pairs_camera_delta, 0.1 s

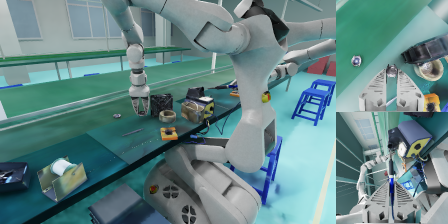R 327 -128 908, -93 30 -22, 25 94 21, 14. L -146 1 1009, 0 82 57, 100 3 -4, 39. Camera 462, 1 -91 -40

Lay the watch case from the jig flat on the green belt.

R: position x=+0 y=+0 z=+0 grip=-14 | L: position x=-60 y=-6 z=+22 rotation rx=-0.9 ry=+1.4 rz=+1.8 grip=-5
